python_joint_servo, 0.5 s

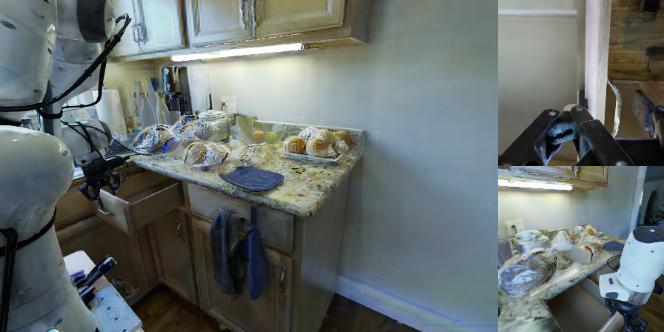R joints 30 29 29 -127 -40 151 -4, 274 474 -61, 9 0 -100, -99 -7 -9, 49. Camera 8 -474 367, 71 61 -35, 64 -77 -4
arm.servo_j([0.519, 0.498, 0.502, -2.215, -0.700, 2.635, -0.064])
arm.gripper.move(0.049)

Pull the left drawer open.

arm.servo_j([0.501, 0.449, 0.580, -2.298, -0.620, 2.635, -0.065])
arm.gripper.move(0.048)
